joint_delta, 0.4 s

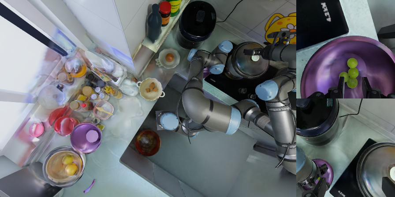R joints -73 -55 -112 -77 83 15, 378 -272 428, 48 0 -88, 0 -100 0, 88. L joints -116 -103 -109 -64 92 121, 391 -114 107, -12 7 -99, -55 83 13, 31. Camera 79 353 1202, 10 -1 -100, -9 -100 0

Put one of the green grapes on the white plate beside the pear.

L498490495508498489499
